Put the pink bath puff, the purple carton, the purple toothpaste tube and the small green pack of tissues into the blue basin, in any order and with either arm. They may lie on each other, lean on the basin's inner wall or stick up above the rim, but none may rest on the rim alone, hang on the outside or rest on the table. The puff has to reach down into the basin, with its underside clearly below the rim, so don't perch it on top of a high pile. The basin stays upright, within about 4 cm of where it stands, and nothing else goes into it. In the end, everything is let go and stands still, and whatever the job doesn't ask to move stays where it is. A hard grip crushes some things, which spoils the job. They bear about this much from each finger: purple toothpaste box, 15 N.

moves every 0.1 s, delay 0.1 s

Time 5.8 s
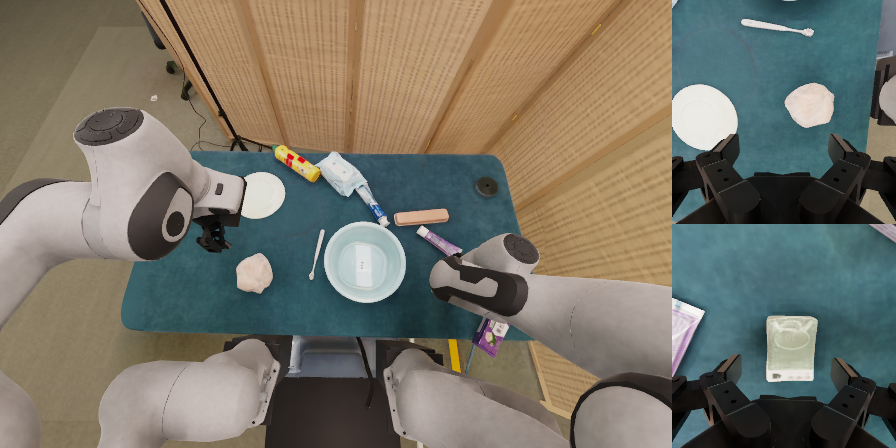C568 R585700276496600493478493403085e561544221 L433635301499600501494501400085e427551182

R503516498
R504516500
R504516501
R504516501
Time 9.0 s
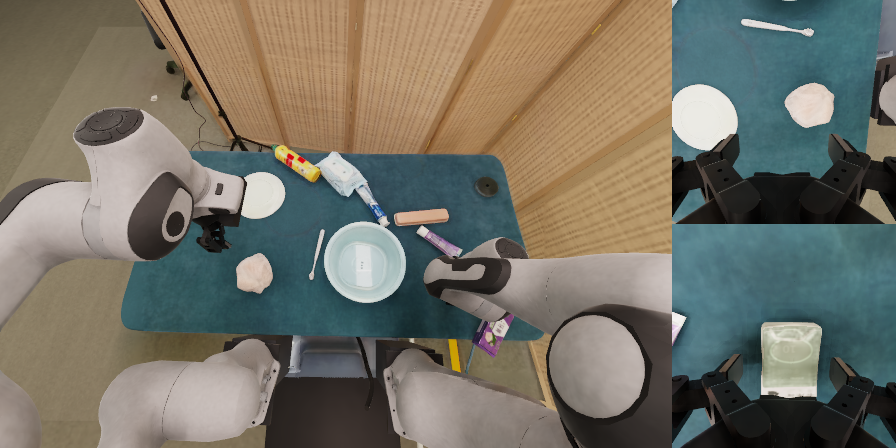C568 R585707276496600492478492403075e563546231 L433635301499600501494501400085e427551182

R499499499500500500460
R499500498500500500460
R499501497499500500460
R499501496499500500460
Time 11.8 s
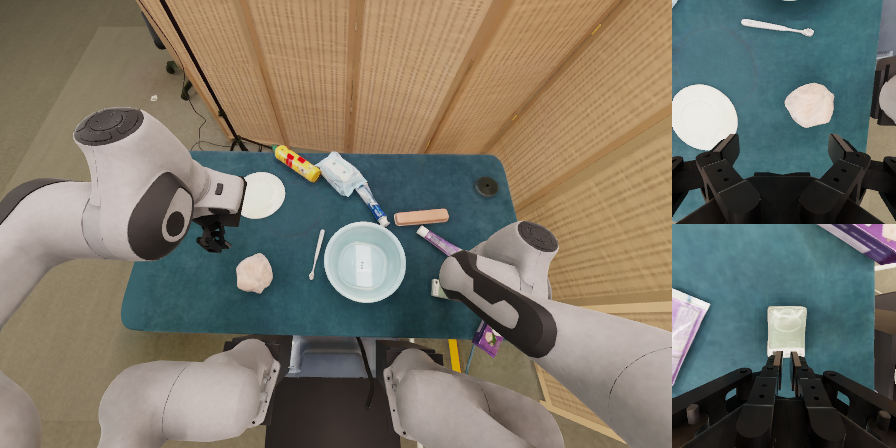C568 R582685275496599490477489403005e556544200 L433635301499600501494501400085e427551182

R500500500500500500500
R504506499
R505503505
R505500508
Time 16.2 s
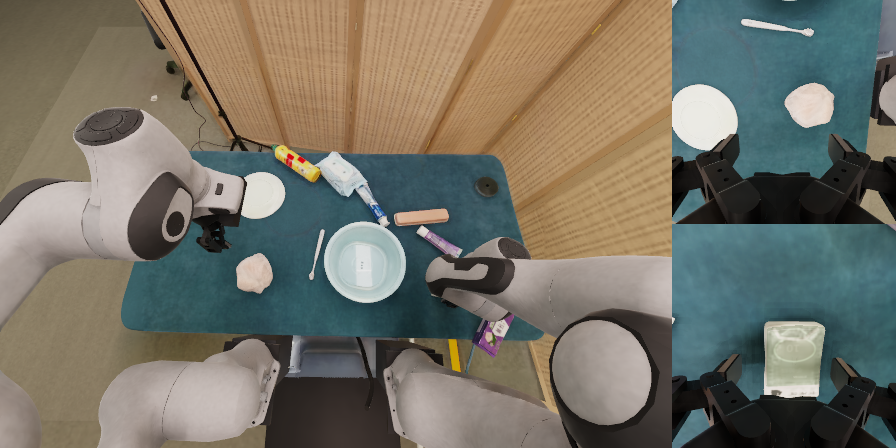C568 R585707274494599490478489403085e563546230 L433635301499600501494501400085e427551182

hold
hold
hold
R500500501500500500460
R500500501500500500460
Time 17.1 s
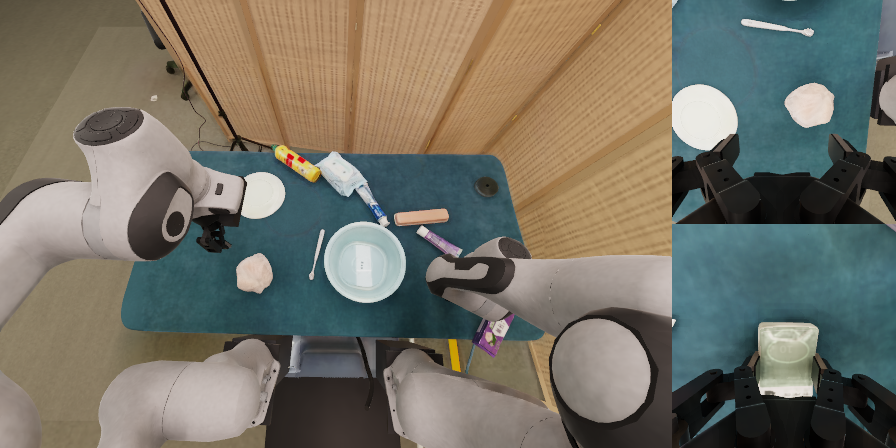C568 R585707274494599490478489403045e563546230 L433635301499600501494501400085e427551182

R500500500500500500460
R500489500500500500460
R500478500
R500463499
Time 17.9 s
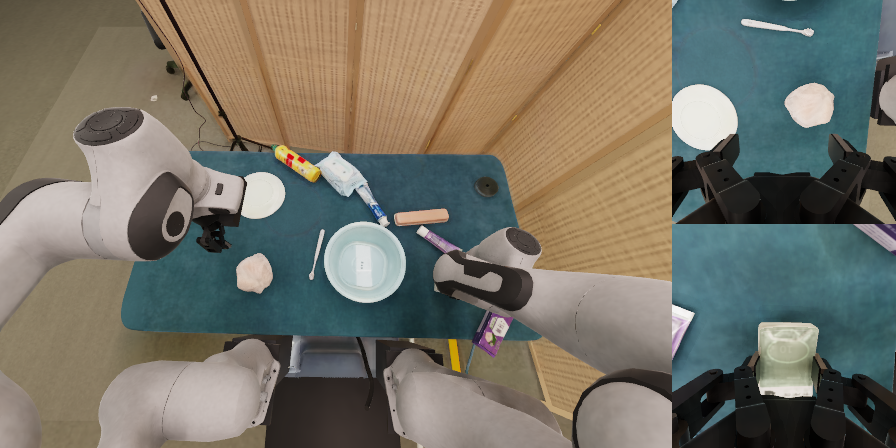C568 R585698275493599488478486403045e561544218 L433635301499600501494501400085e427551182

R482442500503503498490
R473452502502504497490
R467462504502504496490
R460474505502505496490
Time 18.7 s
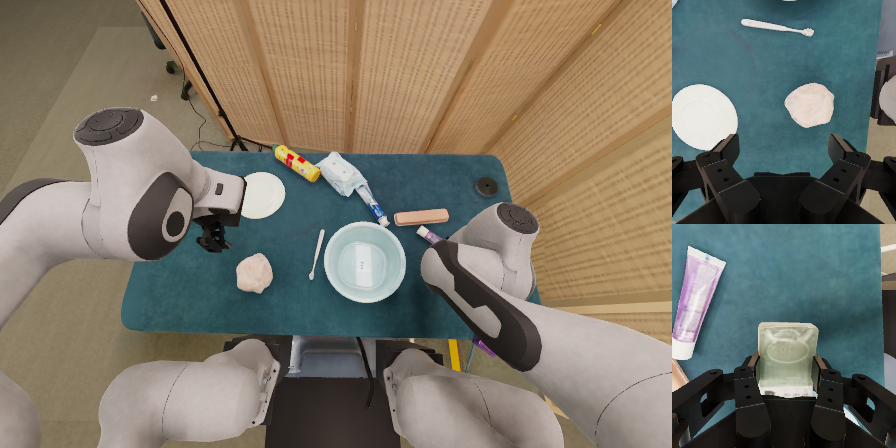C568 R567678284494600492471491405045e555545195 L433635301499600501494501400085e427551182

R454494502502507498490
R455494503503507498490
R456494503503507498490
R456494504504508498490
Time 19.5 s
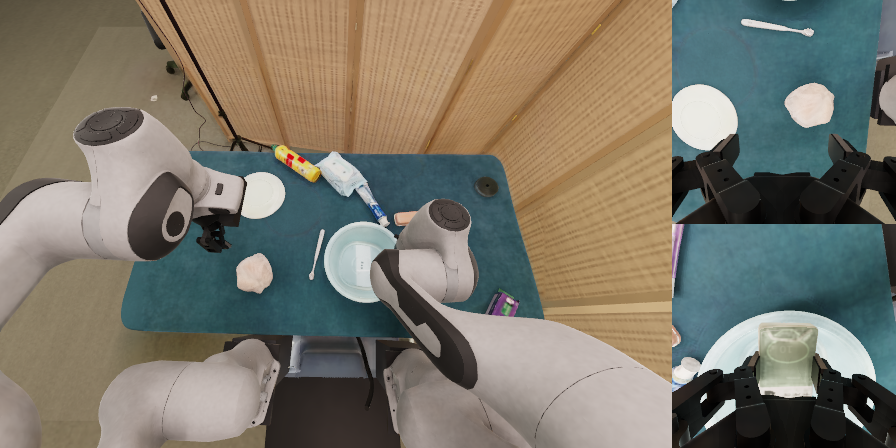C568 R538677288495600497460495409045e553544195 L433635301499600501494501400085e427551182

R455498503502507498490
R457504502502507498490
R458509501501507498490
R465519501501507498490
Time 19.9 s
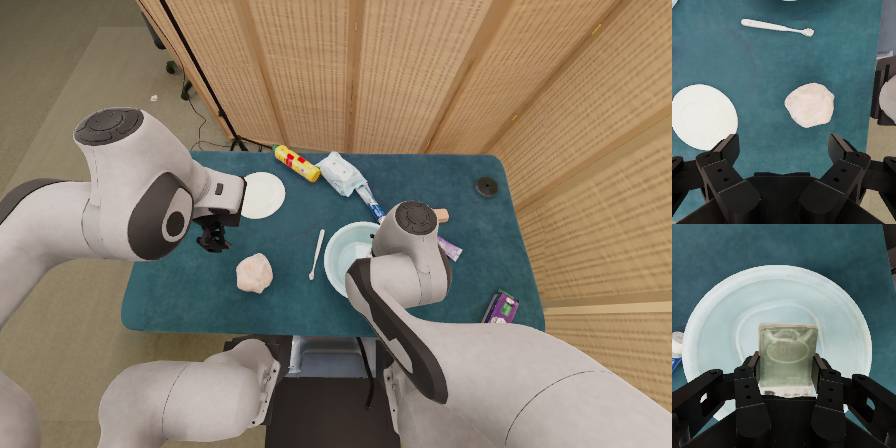C568 R524676288496600500455498411045e551544197 L433635301499600501494501400085e427551182

R470527500501506498490
R479534501500505499490
R486538500499504499490
R493539501499503499490
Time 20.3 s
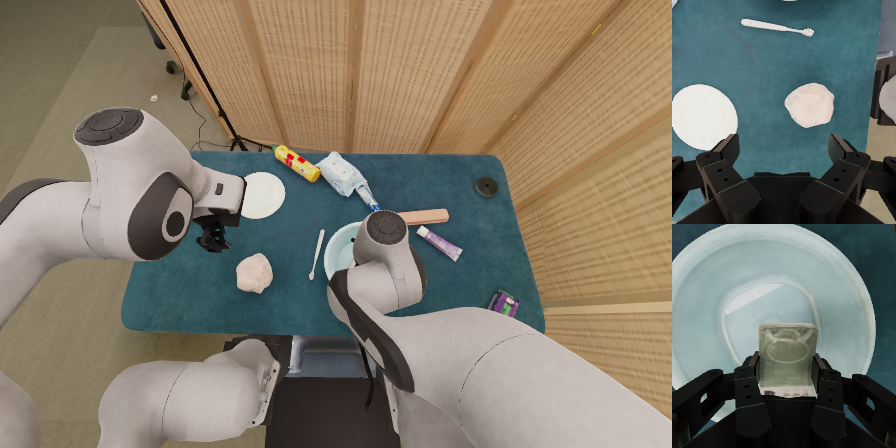C568 R515683288497600502451500413045e548544205 L433635301499600501494501400085e427551182

R497538501
R500527502
R502524503
R503520505
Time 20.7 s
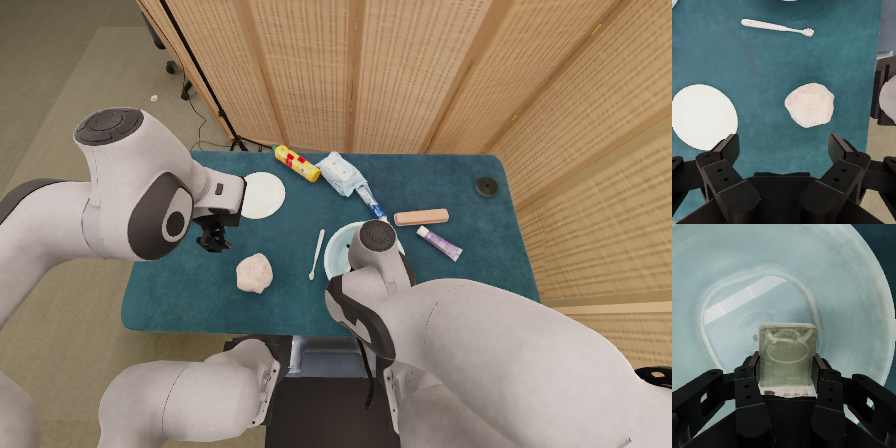C568 R513693287496600500450498413045e545544219 L433635301499600501494501400085e427551182

R504517505
R504514504
R503512504
R503510504
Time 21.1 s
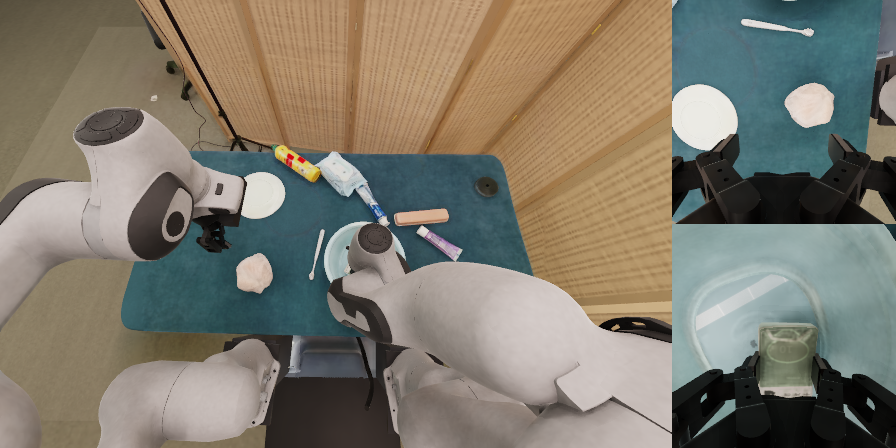C568 R513699288497600500450499414045e544545226 L433635301499600501494501400085e427551182

R502509504
R503509503
R503510503
R504509503
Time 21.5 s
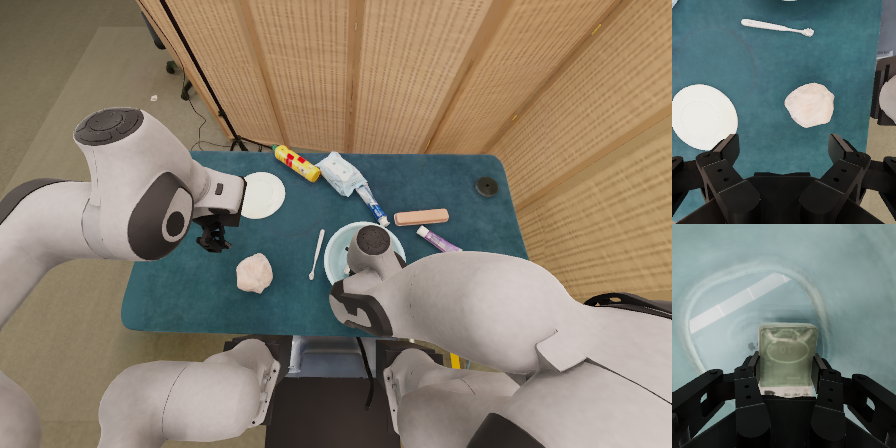C568 R513702288497600500450499413045e543546231 L433635301499600501494501400085e427551182

R504506504
R505503504
R505501505
R505499505
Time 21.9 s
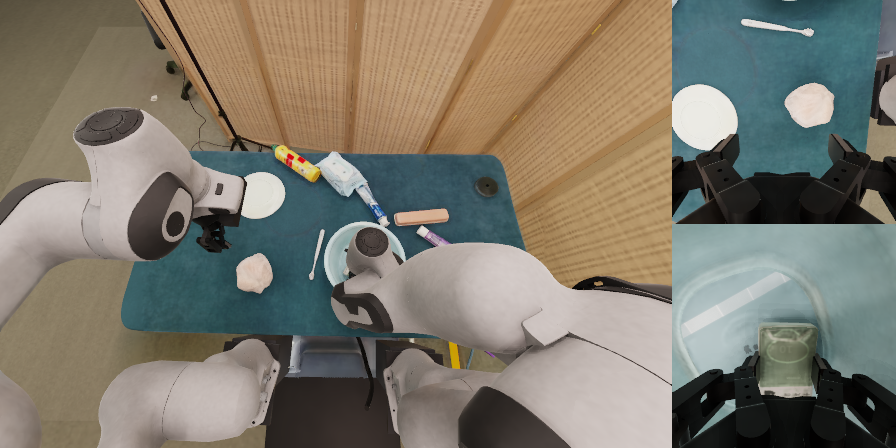C568 R512704287497600500450499413045e543547234 L433635301499600501494501400085e427551182

R505499505
R505499504
R505499504
R504499502
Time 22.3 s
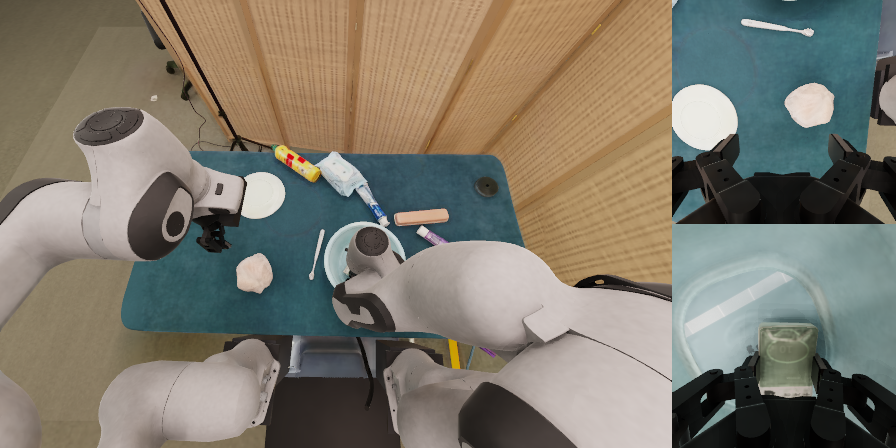C568 R513704288497600501449499414045e543547234 L433635301499600501494501400085e427551182

R502499501
hold
hold
hold
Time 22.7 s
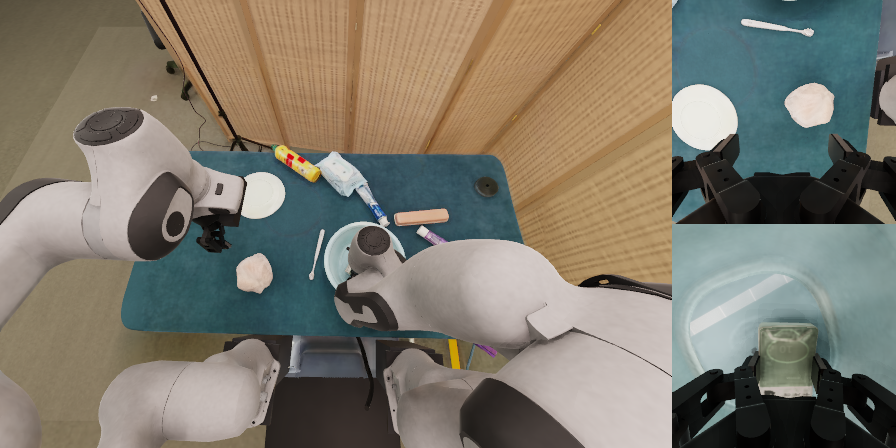C568 R514704289498600501449500414045e544547235 L433635301499600501494501400085e427551182

R499499499500500500523
R499499499500500500523
R499499499500500500523
R499498499500500500516
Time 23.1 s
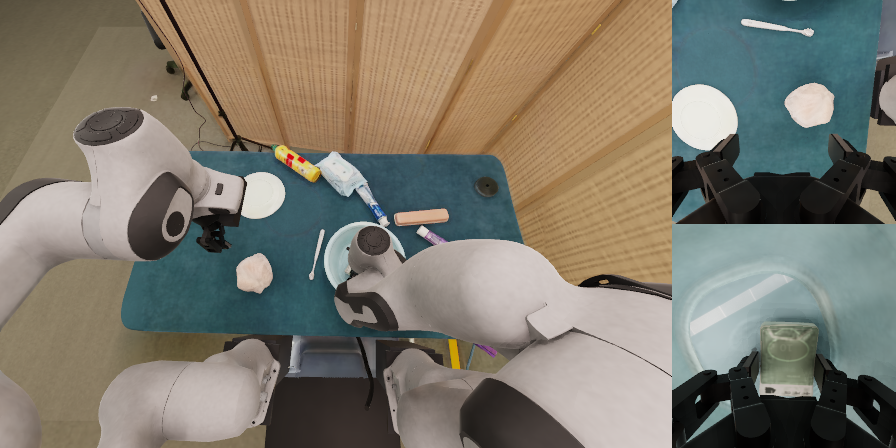C568 R514704289498600501449500414058e544547234 L433635301499600501494501400085e427551182

R499487499
R499476499
R501461499
R504449499
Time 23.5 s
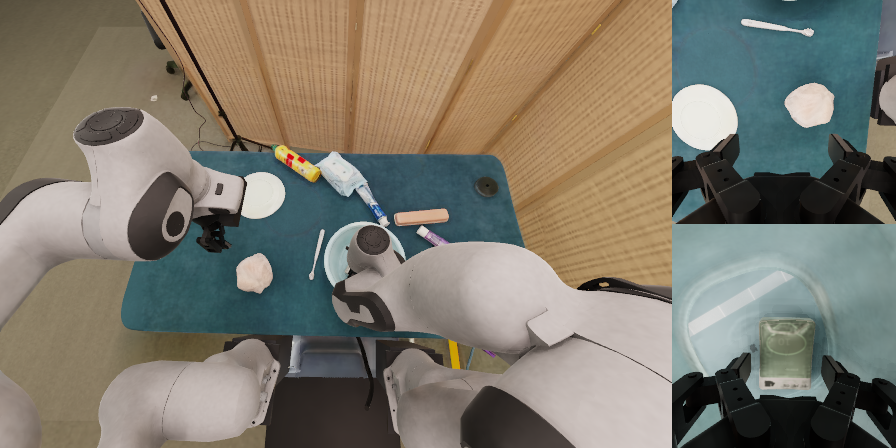C568 R512702289497600501448499415068e544547232 L433635301499600501494501400085e427551182

R511443501
R515441502
R524449503501499500500
R532458506
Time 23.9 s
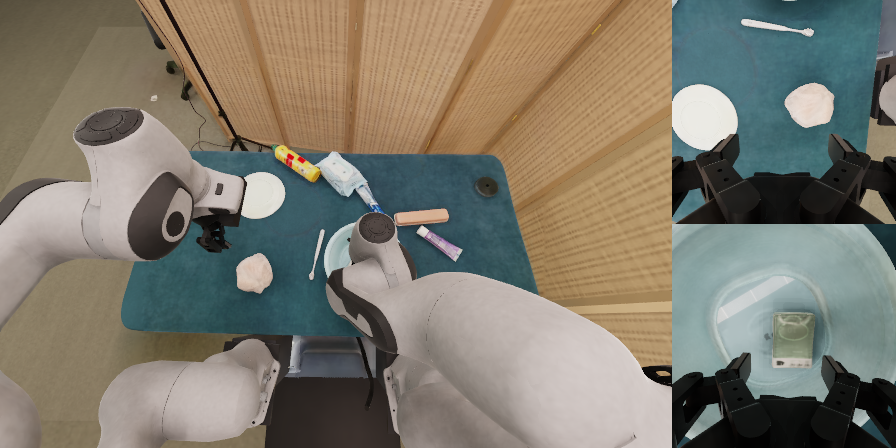C568 R515689291498600501448500415068e545544217 L433635301499600501494501400085e427551182

R540472508499501501500
R545484510
R548494511498501501500
R549499512
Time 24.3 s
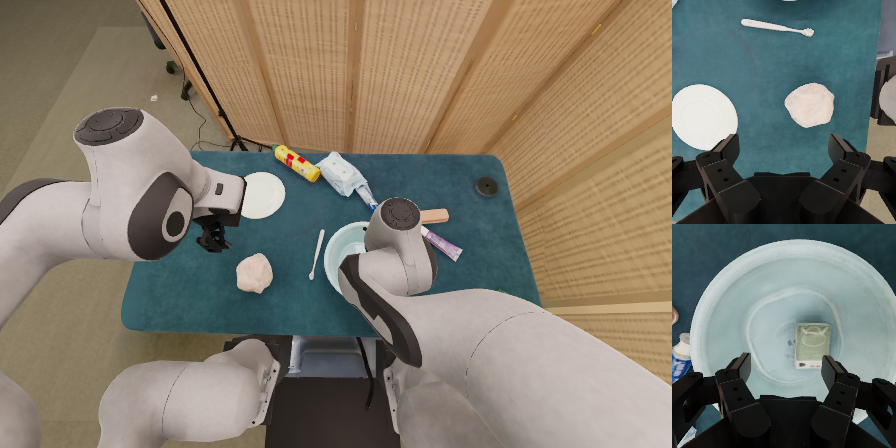C568 R525680295498600502446501416068e548543207 L433635301499600501494501400085e427551182

R548501513498500500500
R547502514498500500500
R545503516497500500500
R545504518497500500500
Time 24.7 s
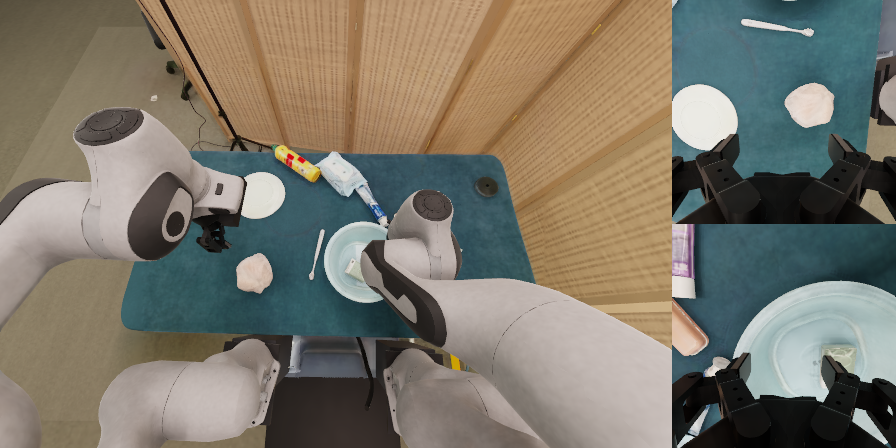C568 R539680300499600503444502417068e549543208 L433635301499600501494501400085e427551182

R544506519497500500500
R544507519497500500500
R545507520497499500500
R545507520497499500500
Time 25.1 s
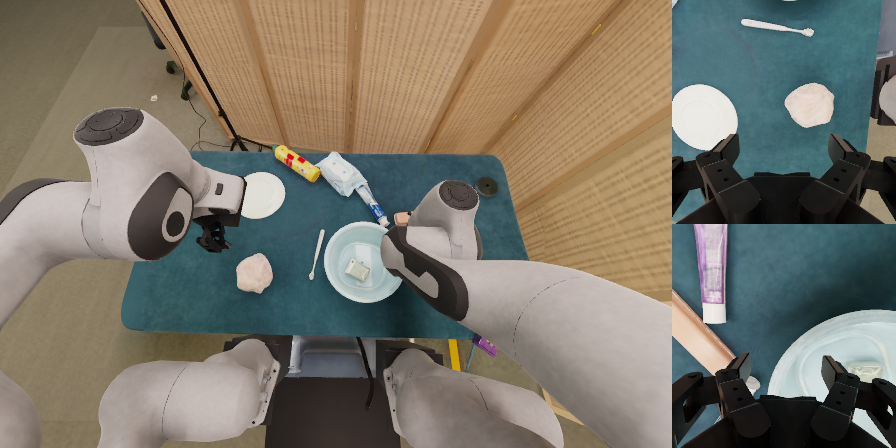C568 R552680305499600503441502419068e551543213 L433635301499600501494501400085e427551182

R545507521497499501500
R545507521497500501500
R545508520497500500500
R545509520497500500500
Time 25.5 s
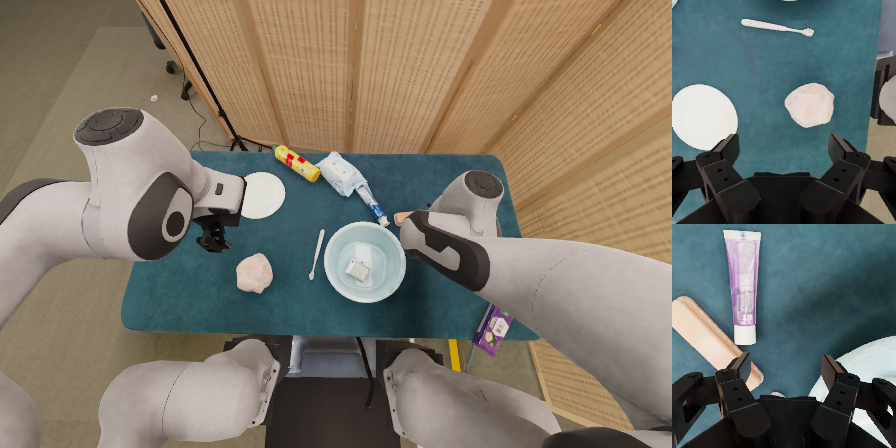C568 R566681310500600503440502420068e554544219 L433635301499600501494501400085e427551182

R544515519497499500500
R541519518497499501500
R530518514497498501500
R523523511498498500500
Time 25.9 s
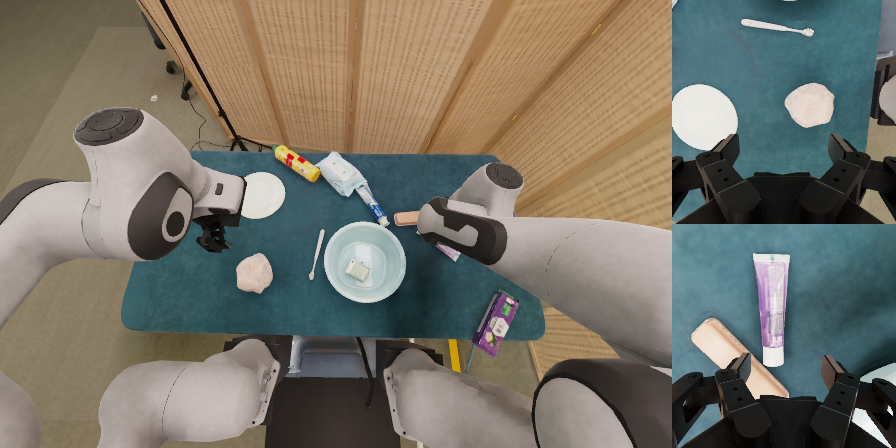C568 R578683315500600501438501422068e557545227 L433635301499600501494501400085e427551182

R516525510
R513525508
R512522506
R510520505
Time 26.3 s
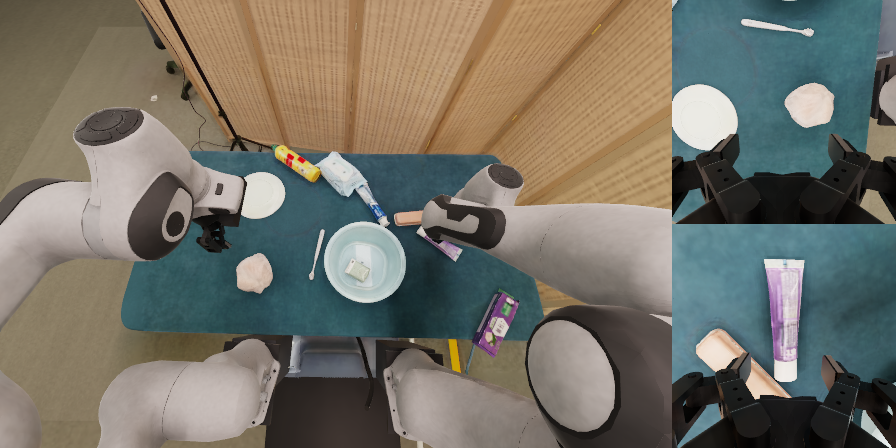C568 R582689317500600500437500422068e560547235 L433635301499600501494501400085e427551182

R508517504
R506514503
R505513502
R505512502
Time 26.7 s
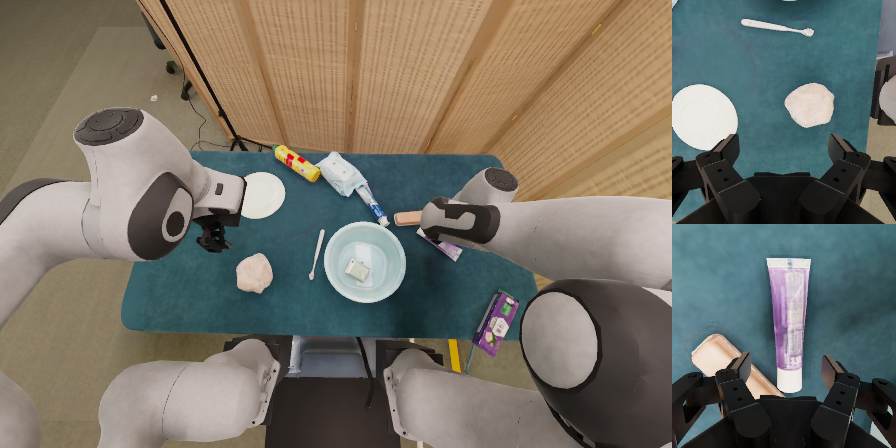C568 R583694318500600500437500422068e561549239 L433635301499600501494501400085e427551182

R505512502
R505512502
R505509502
R505506502
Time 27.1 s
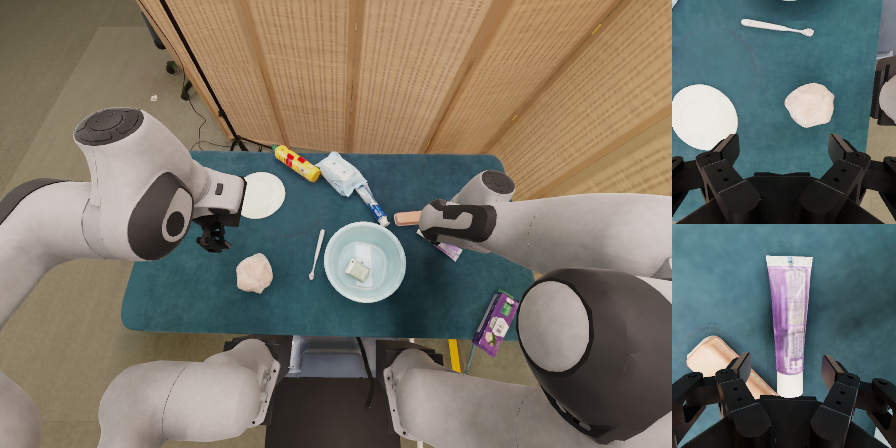C568 R584696318500600500438500422068e562550242 L433635301499600501494501400085e427551182

R505504502
R505503502
R505502501
R505502501
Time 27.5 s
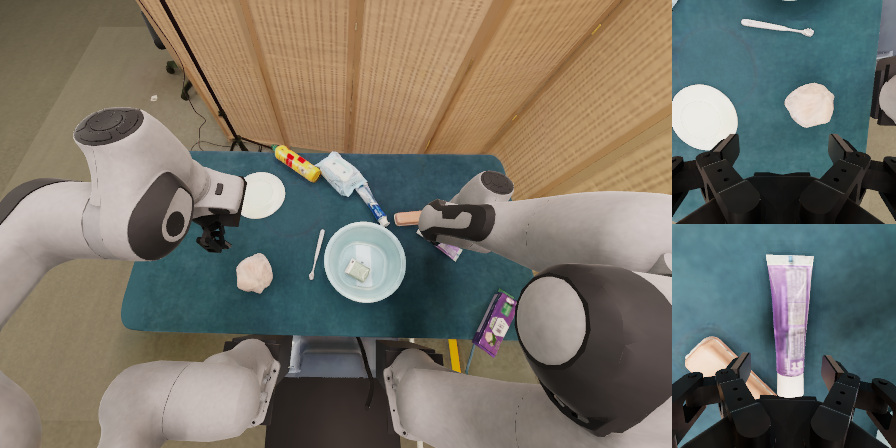C568 R584697318500600500438500422068e562550242 L433635301499600501494501400085e427551182

R504503501
R503502501
R501502501
hold
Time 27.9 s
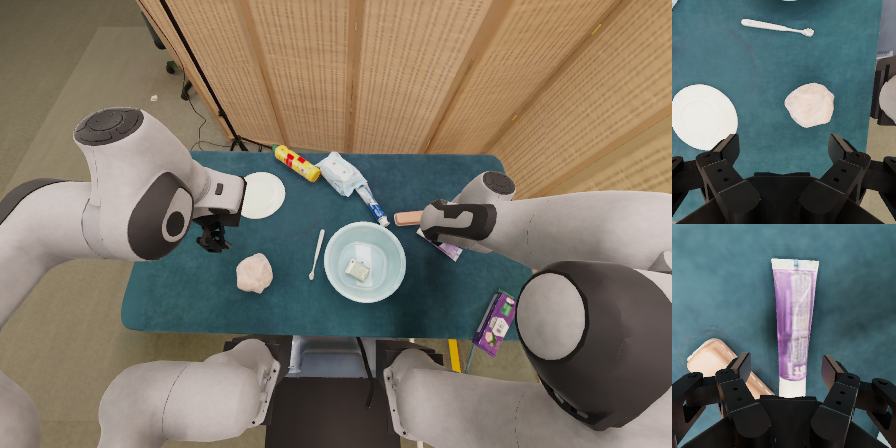C568 R585698318500600500439500420068e562550243 L433635301499600501494501400085e427551182

hold
R498499500
R498499500
R498499500
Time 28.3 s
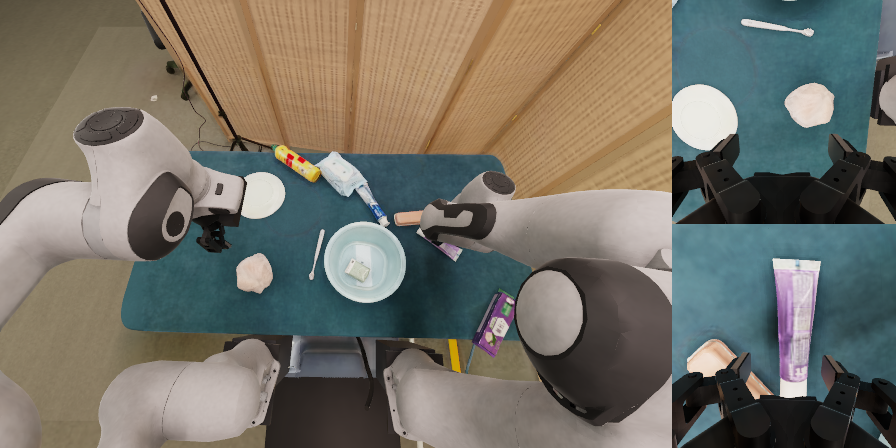C568 R585698318500600500439500420068e563551244 L433635301499600501494501400085e427551182

R498499500
R498499500
R498499500
R498499500
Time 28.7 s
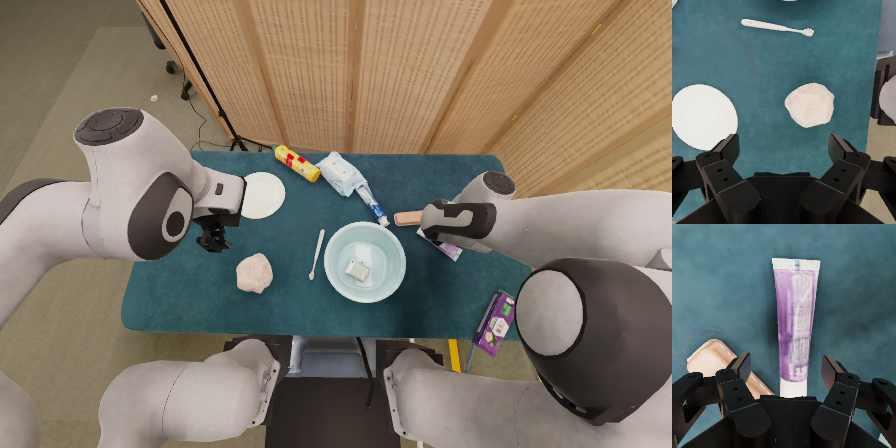C568 R585698318500600500439500421068e563551244 L433635301499600501494501400085e427551182

R498499500
R498499500
R498499500
R498499500
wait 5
R500505498
R501511496
R501512496500499500500
R501517495
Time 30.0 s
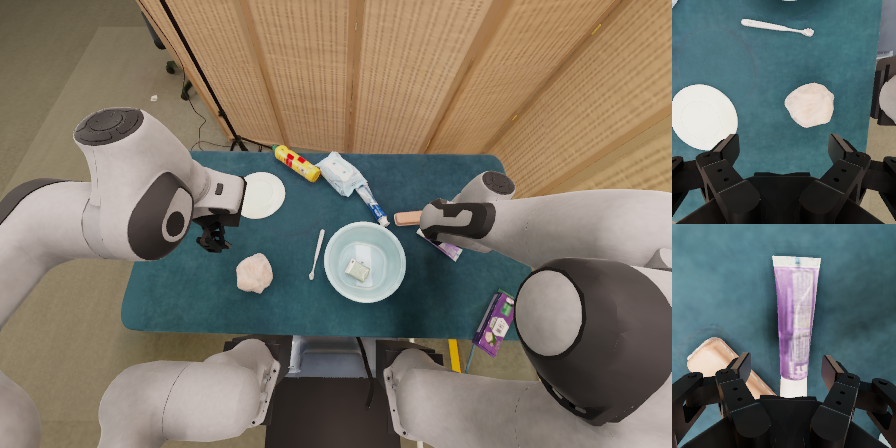C568 R585698319500600500439500421068e563551244 L433635301499600501494501400085e427551182

R501519494
R501520495
R501517495
R501516496
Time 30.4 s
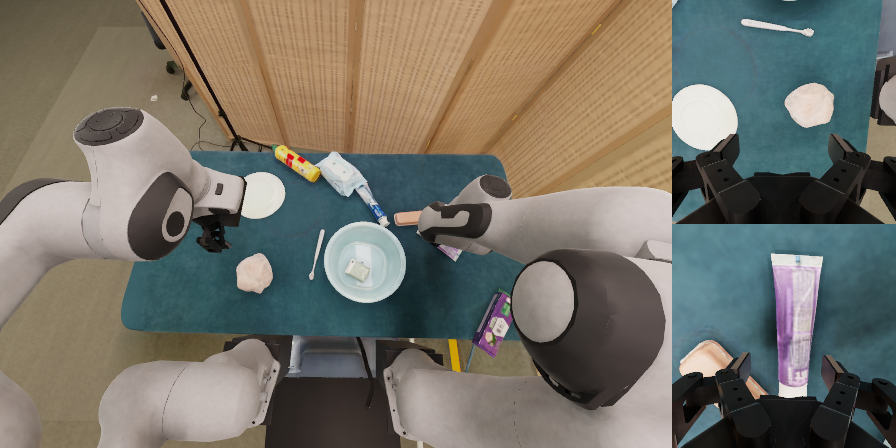C568 R585701318500600500440500420068e563552246 L433635301499600501494501400085e427551182

R501515496
R501515497
R501515497
R500513497
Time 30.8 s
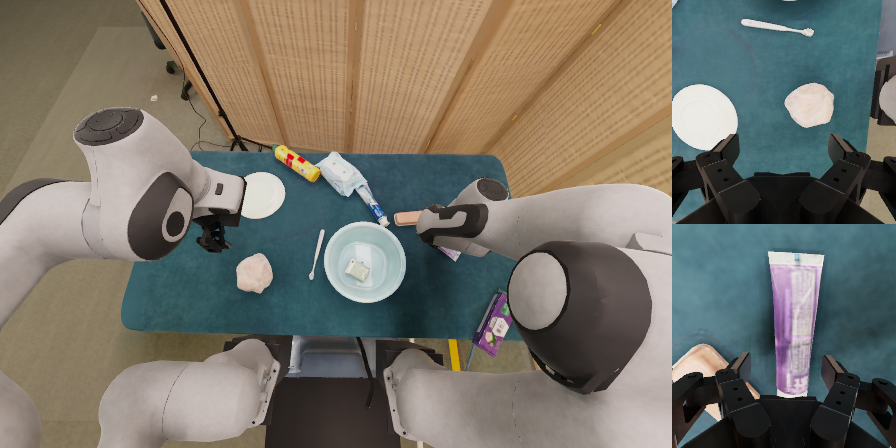C568 R585704318500600500440500420068e564553248 L433635301499600501494501400085e427551182

R500510498
R501508498
R501506499
R501506499
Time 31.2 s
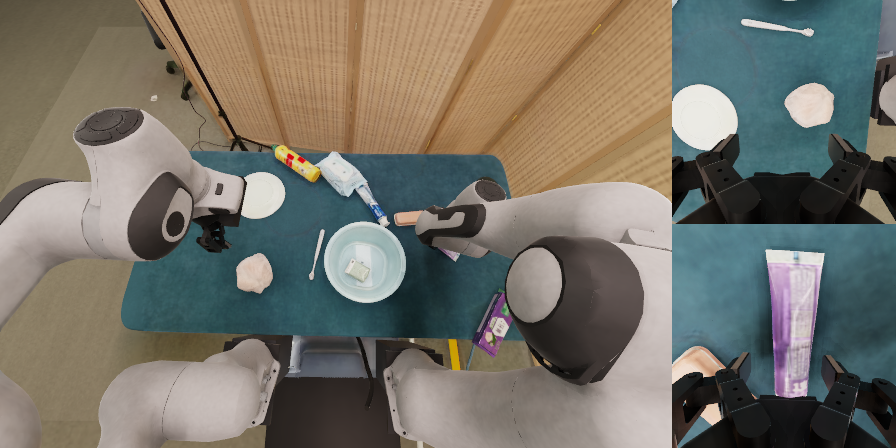C568 R585706317500600500440500420068e564554250 L433635301499600501494501400085e427551182

R501506499
R501505499
R501504499
R501503499
hold
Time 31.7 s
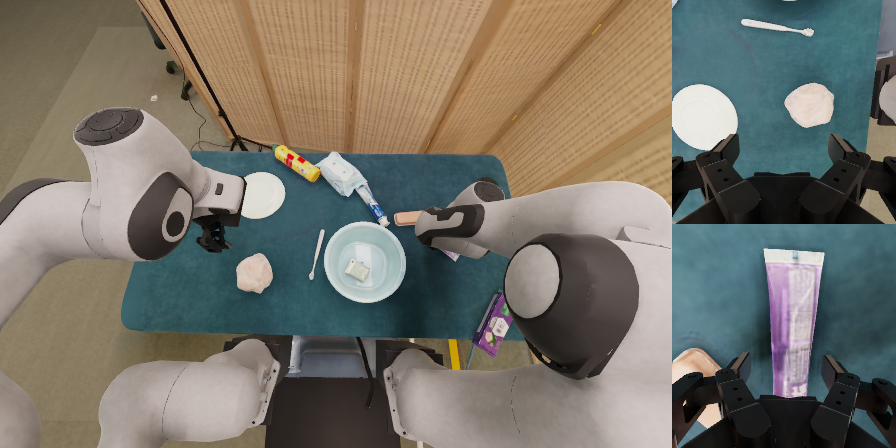C568 R585707317500600500440500420068e564554250 L433635301499600501494501400085e427551182

hold
R501499501
R501498501
R500498501
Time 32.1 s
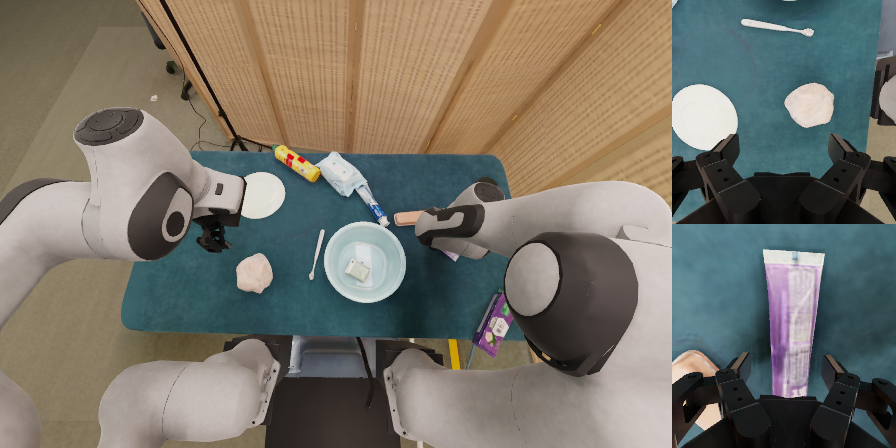C568 R585707317500600500440500420068e564555251 L433635301499600501494501400085e427551182

R500498501
hold
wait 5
R500499499499500500460
R500499499499500500460
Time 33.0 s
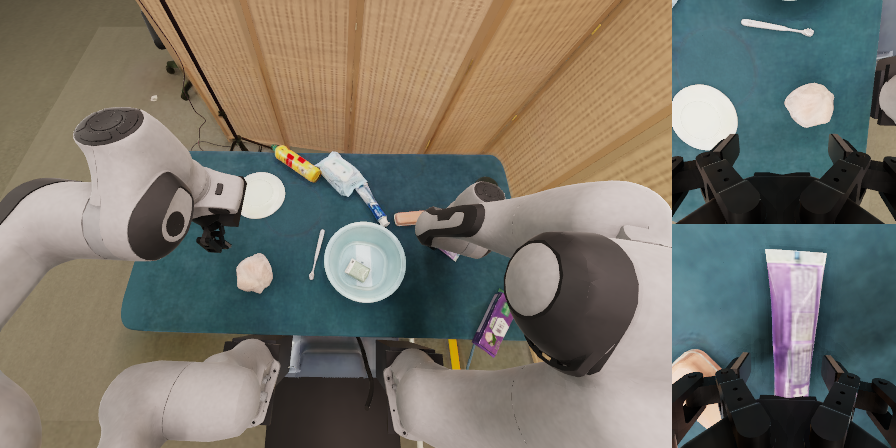C568 R585707317500600500440500420066e565555251 L433635301499600501494501400085e427551182

R500499499499500500460
R500499499499500500460
R500499499499500500465
R500499499499500500465
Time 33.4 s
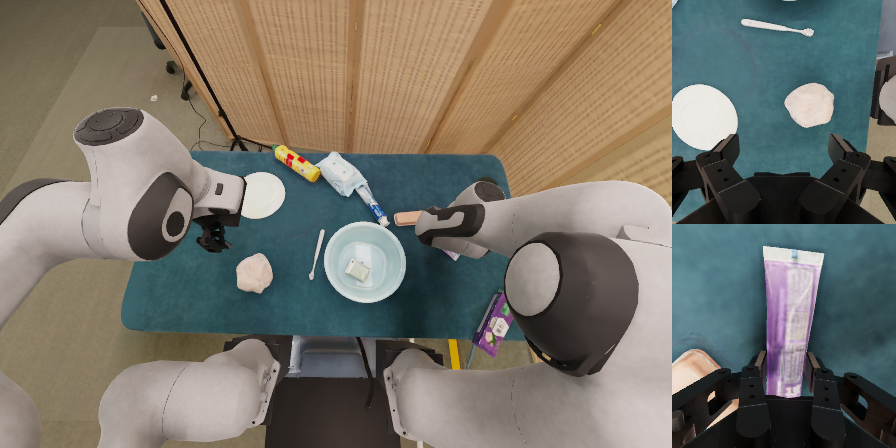C568 R585707317500600500440500420035e565555251 L433635301499600501494501400085e427551182

R500488499500500500465
R500477500
R500463500
R500451500
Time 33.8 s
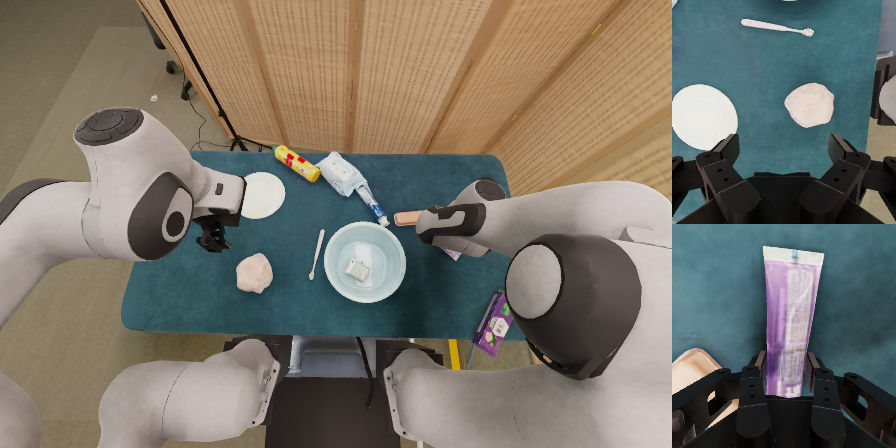C568 R585706317499600499440499420035e564554249 L433635301499600501494501400085e427551182

R498444498
R497442496
R490446493
R483451490501499499490
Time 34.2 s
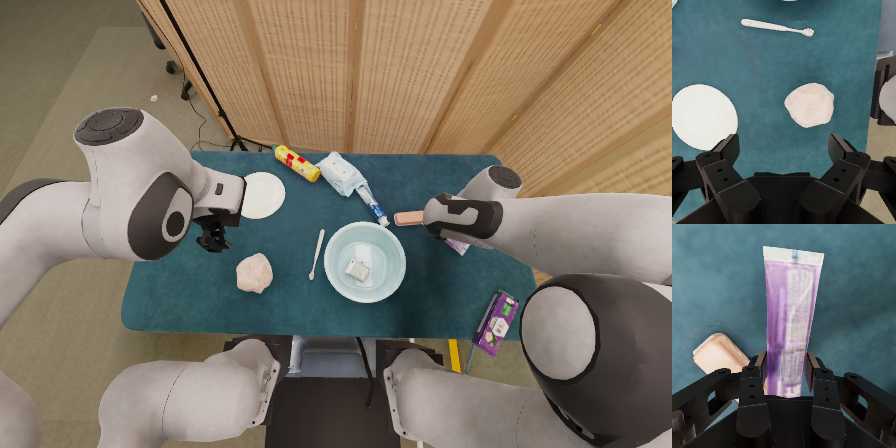C568 R585691319499600499440498420035e561549239 L433635301499600501494501400085e427551182

R471462486
R462470482500499499490
R455481480500499498490
R452488478
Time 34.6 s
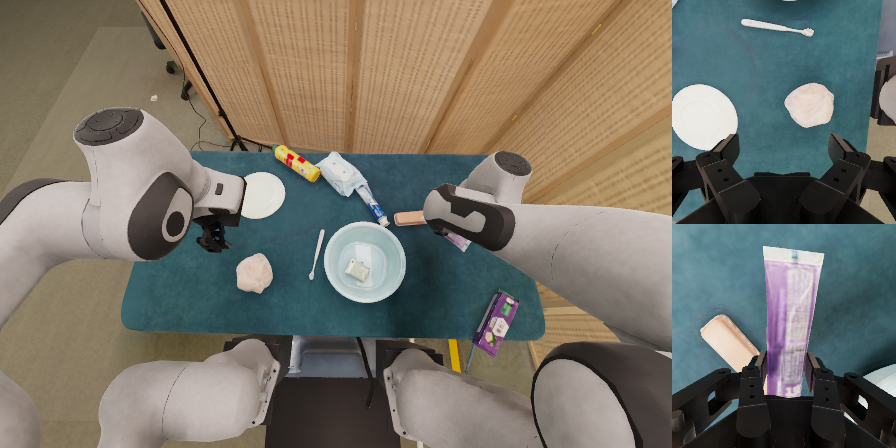C568 R578680318498600499442498419035e557545228 L433635301499600501494501400085e427551182

R451493478501499498490
R452496478
R454497479501499499490
R454496480
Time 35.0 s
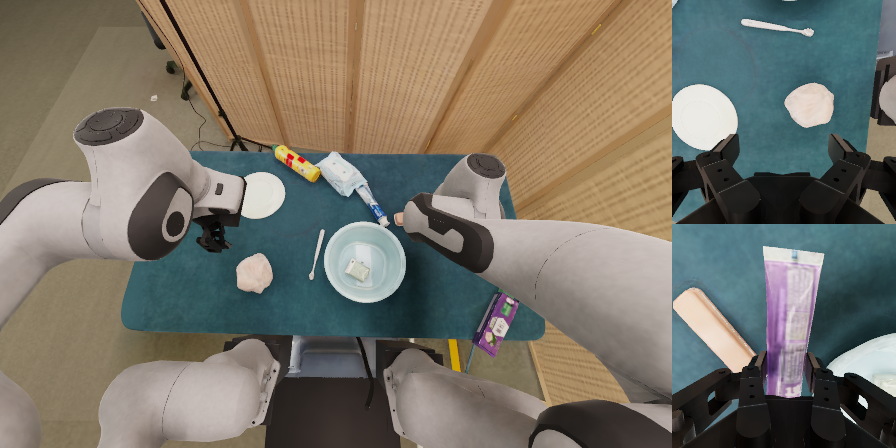C568 R563678314499600498444498417035e554544221 L433635301499600501494501400085e427551182

R454496480502500499490
R453495480
R453495480502500500490
R453495480
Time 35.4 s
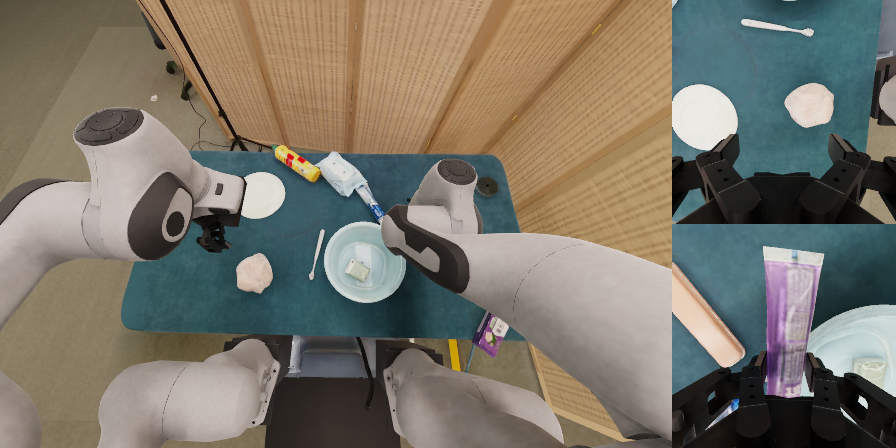C568 R549678310500600498446498416035e551543218 L433635301499600501494501400085e427551182

R454495480502500500490
R454496480
R455498480502500500490
R456499481
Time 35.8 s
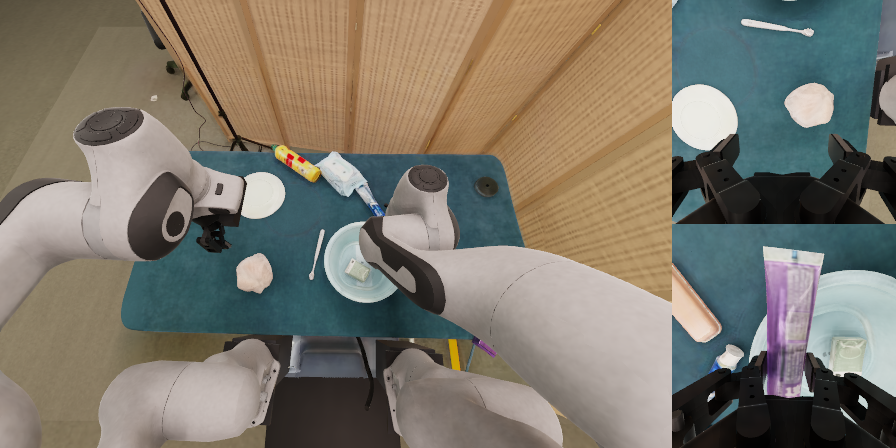C568 R535677307499600498448498414035e549543214 L433635301499600501494501400085e427551182

R460506482501500500490
R463512484
R471522486
R476532490
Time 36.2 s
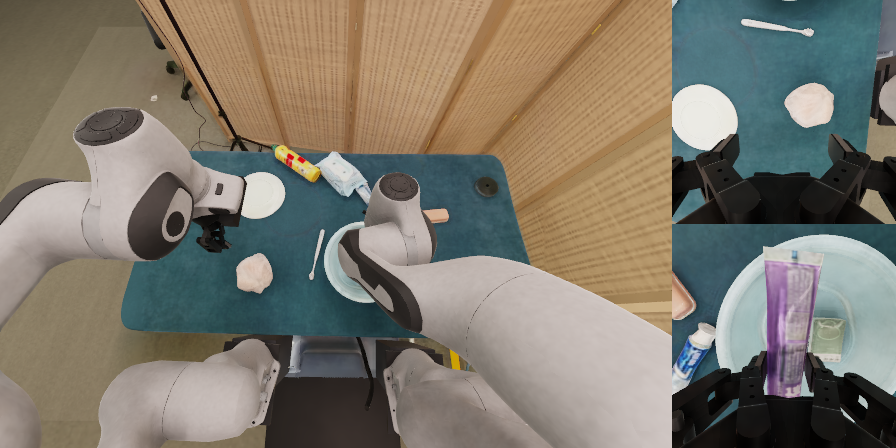C568 R523678302500600498450498413035e547543214 L433635301499600501494501400085e427551182

R483540494
R489544497
R493536499
R496533501
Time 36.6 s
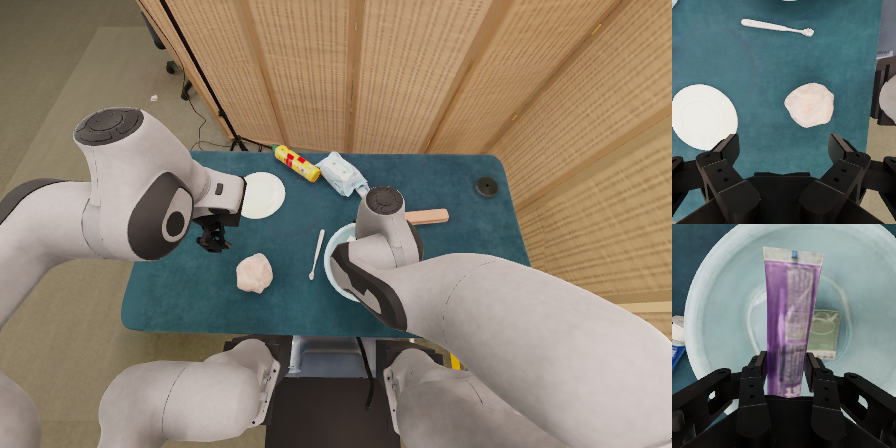C568 R518686300499600498450498414035e546544220 L433635301499600501494501400085e427551182

R498529502
R499525503
R500521503
R500519503
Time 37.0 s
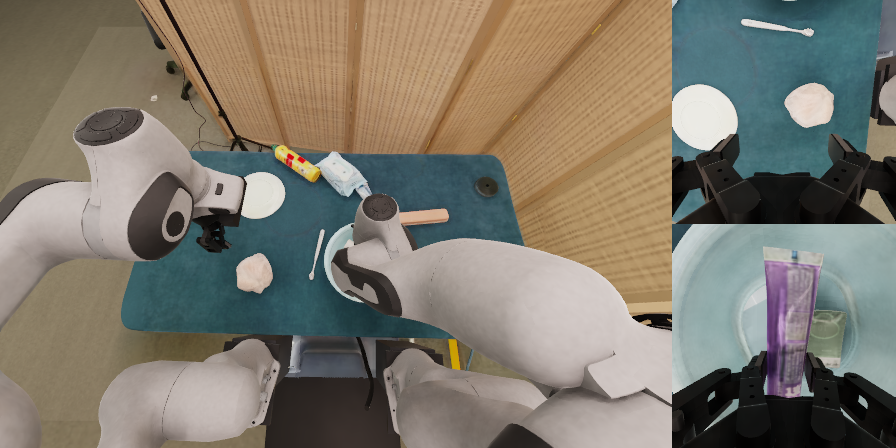C568 R517693300499600498450498414035e546545228 L433635301499600501494501400085e427551182

R500517503
R500516504
R500516504
R501516504
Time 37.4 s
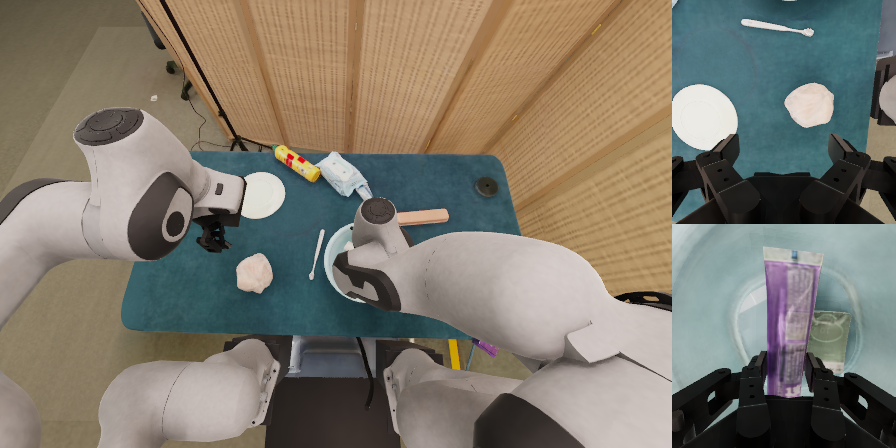C568 R517696299500600498450498414035e546546232 L433635301499600501494501400085e427551182

R501516504
R501513504
R501511504
R500508504
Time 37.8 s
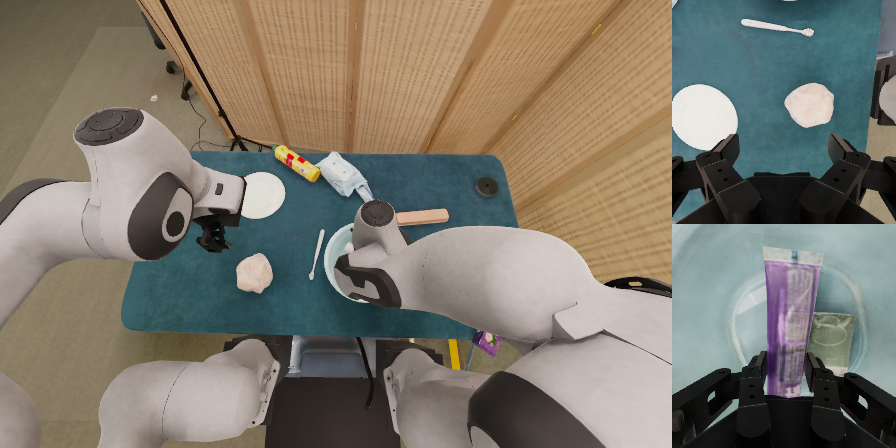C568 R517699299500600498450498414035e546547234 L433635301499600501494501400085e427551182

R500506505
R500506505
R500505505
R500506504
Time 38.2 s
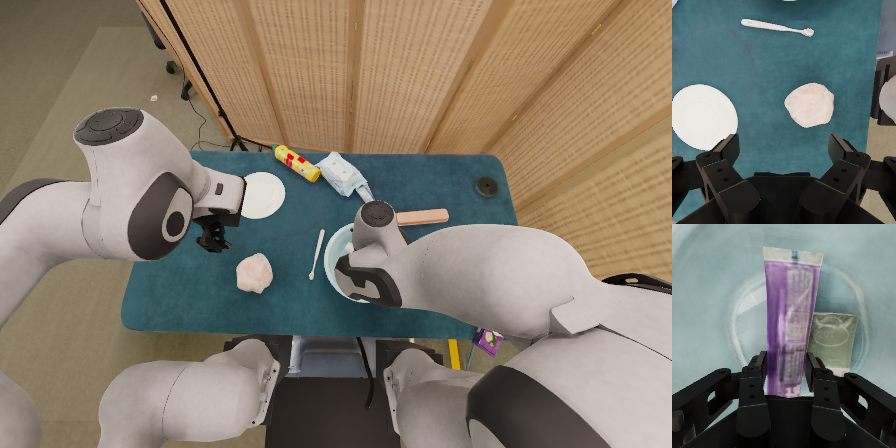C568 R518699300500600498449499414035e546547235 L433635301499600501494501400085e427551182

R499505502
R499503501
hold
hold
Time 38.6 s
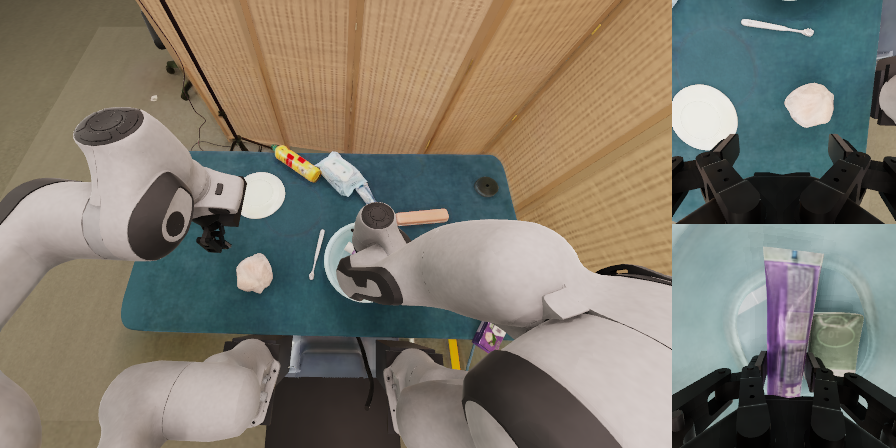C568 R518701300499600499449499414035e546548237 L433635301499600501494501400085e427551182

R499498501
R500498500
hold
hold
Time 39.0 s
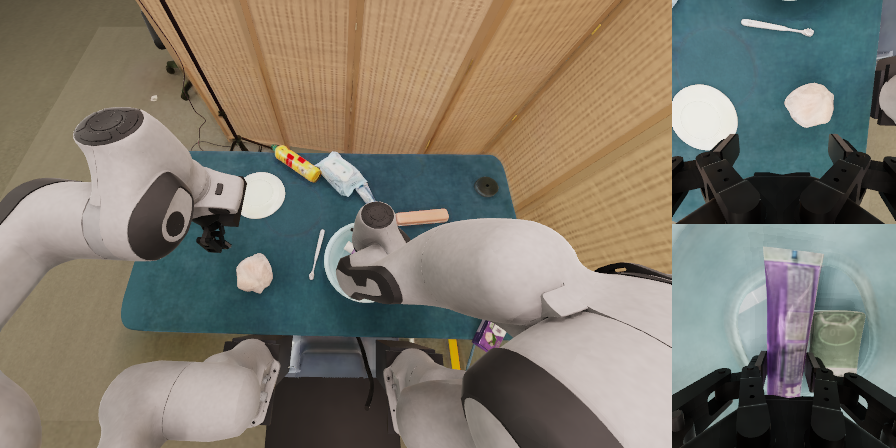C568 R517701301499600499449499414035e546548238 L433635301499600501494501400085e427551182

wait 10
R500499499500499499540
R500498499500499499540
R501498499500499499540
R501498499500500500540
